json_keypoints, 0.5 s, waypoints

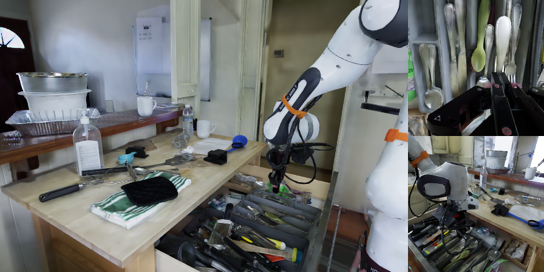R 378 -205 -28, 1 0 -100, -8 100 0, 7. Camera 26 629 430, 63 -73 -28, -75 -66 1
{"arm": {"points": [376.5, -205.2, 91.8, 379.1, -217.9, -28.3, 377.0, -191.4, -28.2]}}

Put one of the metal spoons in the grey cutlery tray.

{"arm": {"points": [379.4, -213.1, -17.5, 380.4, -223.4, -137.5, 378.8, -203.1, -137.5]}}
